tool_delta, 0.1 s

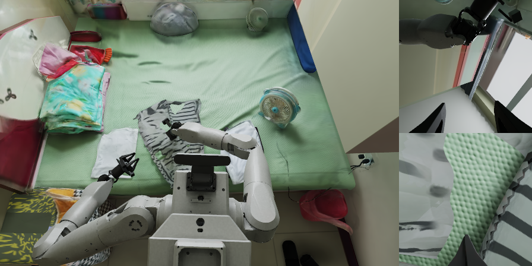R -166 1444 735, -26 93 28, 73 0 68, 0. L -349 1274 503, 75 -18 63, -59 24 77, 49. Camera 1468, 1 89 46, 100 -1 0

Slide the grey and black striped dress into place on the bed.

R496497507500500500500 L500500500500500500501
